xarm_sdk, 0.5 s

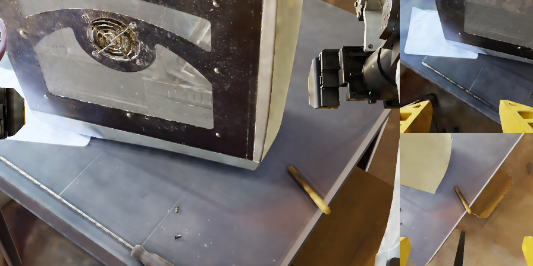R 275 -268 312, 46 2 -89, 3 -100 -1, 93. L 281 217 260, 65 -11 -75, -5 -99 10, 54. Camera -189 -67 833, 61 1 -80, 1 -100 0
right.set_servo_cartesian([275.0, -267.9, 311.6, -179.5, -27.7, 1.5])
right.set_gripper_position(850)
left.set_servo_cartesian([280.8, 217.3, 260.0, 172.3, -40.4, 2.2])
left.set_gripper_position(494)

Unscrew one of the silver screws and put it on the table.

left.set_servo_cartesian([312.6, 140.8, 261.4, 141.7, -63.5, 26.2])
left.set_gripper_position(188)
